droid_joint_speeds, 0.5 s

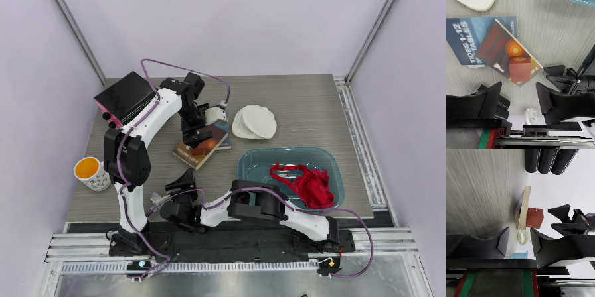R joints 82 139 79 30 67 -63, 236 148 46, 96 20 -20, 19 6 98, 51. L joints -25 113 104 -72 15 57, 348 123 146, 2 -30 -96, -99 -10 1, 81. Camera -182 17 951, 51 0 -86, -1 -100 -1

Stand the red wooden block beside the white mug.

[0.00, 0.00, 0.00, 0.00, 0.00, 0.00, 0.41, -0.04, -0.02, -0.31, 0.32, -0.01, -0.08, 0.07]
